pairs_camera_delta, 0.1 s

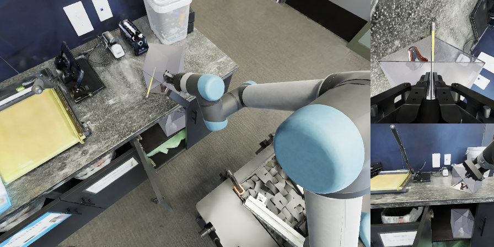R -69 -181 821, -53 -26 81, -70 -41 -59, 7. Camera 1147, 0 -45 -89

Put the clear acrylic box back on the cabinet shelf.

position x=-1 y=+0 z=+3 rotation rx=-0.1 ry=+0.0 rz=+0.0 grip=-5
